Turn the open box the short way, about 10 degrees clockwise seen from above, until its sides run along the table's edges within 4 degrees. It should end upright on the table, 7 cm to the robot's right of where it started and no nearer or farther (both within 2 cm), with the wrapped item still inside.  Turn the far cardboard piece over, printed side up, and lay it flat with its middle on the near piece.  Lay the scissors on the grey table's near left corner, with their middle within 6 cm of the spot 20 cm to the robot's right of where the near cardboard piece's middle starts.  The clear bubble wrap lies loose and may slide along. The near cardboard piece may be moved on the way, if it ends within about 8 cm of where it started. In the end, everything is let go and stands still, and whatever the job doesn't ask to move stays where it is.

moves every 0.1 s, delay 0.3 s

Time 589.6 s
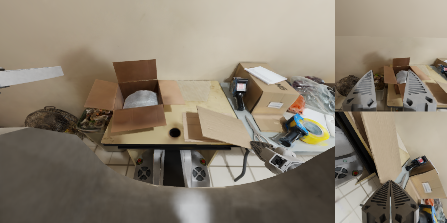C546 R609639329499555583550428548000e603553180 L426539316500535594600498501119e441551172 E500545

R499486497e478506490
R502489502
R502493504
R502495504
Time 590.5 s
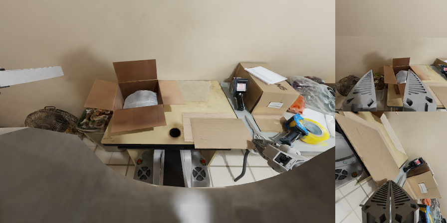C546 R608634327499555583550428548000e598553177 L426539316500535594600498501119e441551172 E500545

hold
hold
hold
R495499497502500498500
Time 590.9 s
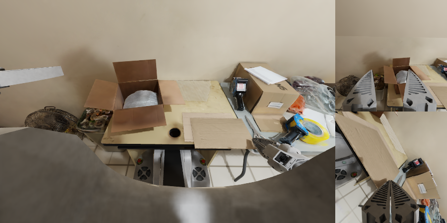C546 R608633328499555584549427548000e597553177 L426539316500535594600498501119e441551172 E500545

R491499493504500496500
R487502489504499497500
R489502491502499498500e478503491
R490504490502499498500e474505491
R489501492504500498500
R488501491504500497500
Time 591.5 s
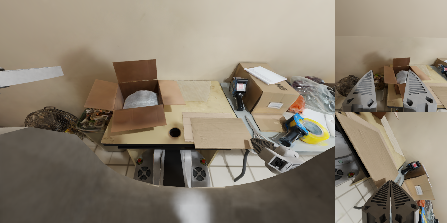C546 R604633325501550587544422544000e592552174 L426539316500535594600498501119e441551172 E500545

R490502491503500497500
R490503490502499498500e481499494
R489503489503499497500e478500494
R488503489504500497500
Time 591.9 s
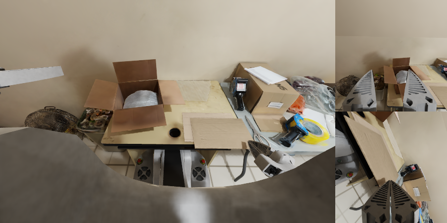C546 R600632324503545589540418540000e585553172 L426539316500535594600498501119e441551172 E500545

R491502492503500498500
R490503491503499498500
R488503490503499497500e483499497
R487504489503499497500e480500497
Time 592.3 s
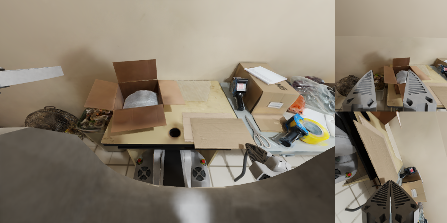C546 R596632321504540592536414536000e579552170 L426539316500535594600498501119e441551172 E500545

R491503492503500498500
R492504493504499497514
R492504494505499496508
R491505494505499496505
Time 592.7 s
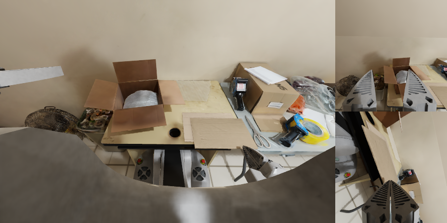C546 R592633318504535594531410532000e574552170 L426539316500535594600498501119e441551172 E500545

R494504496504499497500
R495505497504499496510e490509503
R495506498505499495511e489512505
R496507498506499496506
